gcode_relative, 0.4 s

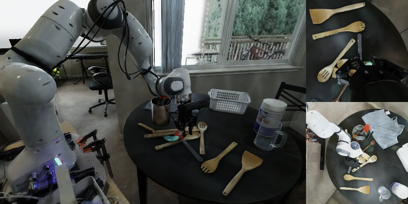R 576 -195 94, -13 -32 -94, -95 30 3, 39. Camera 11 -570 621, 58 67 -45, 75 -66 -2

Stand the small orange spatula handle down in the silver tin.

G91 G1 X0.4 Y0.0 Z0.1 A0.0 B-0.1 C0.3 S38.1
